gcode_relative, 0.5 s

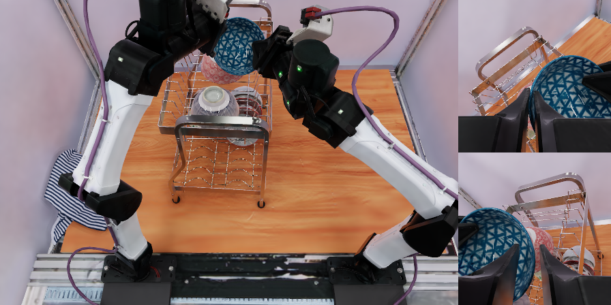R 365 -20 469, 97 25 0, 23 -87 -44, 22. L 386 65 505, 80 -56 -22, -60 -74 -29, 6. Camera -189 30 962, 51 3 -86, 1 -100 -3

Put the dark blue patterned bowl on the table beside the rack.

T1 G91 G1 X-0.1 Y-0.5 Z1.0 A-0.1 B0.0 C0.0 S0.0
T2 G91 G1 X0.2 Y0.9 Z0.7 A0.0 B0.1 C0.1 S42.1
